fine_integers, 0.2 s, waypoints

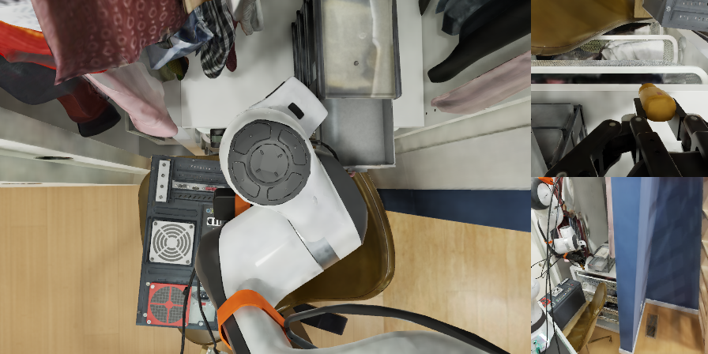R 464 316 74, 19 5 -98, -39 92 -3, 27. Camera 372 317 731, 5 -7 -100, 37 -93 8
46447,31584,7369,-5843,28839,202,2700

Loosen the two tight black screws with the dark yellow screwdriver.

48122,32811,6847,-5794,28796,566,0
